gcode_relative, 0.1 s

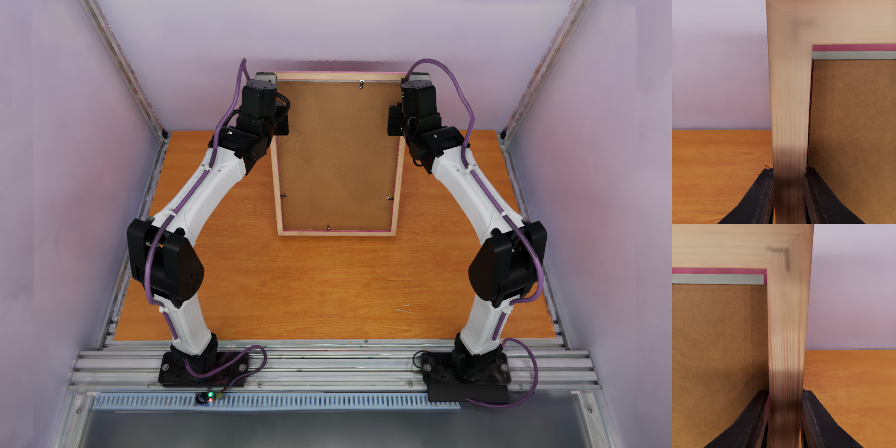R 526 -166 324, 89 -1 -45, -1 -100 1, 15. L 526 155 326, 90 0 -44, 0 -100 0, 15. Camera -163 4 967, 51 -1 -86, 0 -100 1

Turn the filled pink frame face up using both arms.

T1 G91 G1 X4.0 Y0.9 Z-0.2 A0.1 B-1.6 C0.0 S0.0
T2 G91 G1 X4.0 Y-0.1 Z0.2 A0.0 B-1.9 C0.0 S0.0
